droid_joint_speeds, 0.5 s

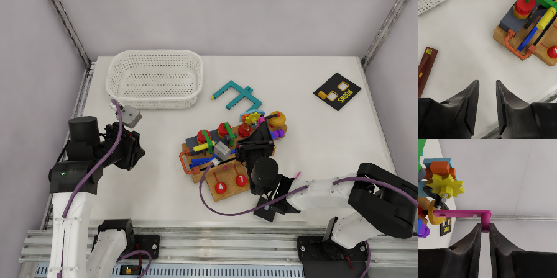R joints 61 85 29 58 56 -91, 296 -94 212, 99 10 0, 0 -1 100, 12. L joints 2 43 58 -55 28 20, 207 246 234, 68 -45 -58, -52 -85 5, 23. Camera -182 46 958, 50 1 -86, 1 -100 -1

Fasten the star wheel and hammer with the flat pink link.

[-0.07, 0.08, 0.07, -0.01, -0.07, 0.00, 1.00, 0.00, 0.00, 0.00, 0.00, 0.00, 0.00, 0.74]
